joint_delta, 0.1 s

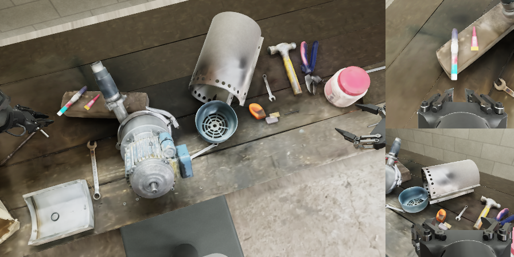R joints 55 -41 -65 96 37 -26 -79, 304 -564 262, 71 40 -59, 51 -86 4, 89. L joints 118 66 -39 -74 -99 11 40, 591 260 116, 18 -30 -93, -85 -53 1, 25. Camera 186 -95 1073, 25 -7 -97, -29 -96 0

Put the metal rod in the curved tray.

L514515523538520523528496
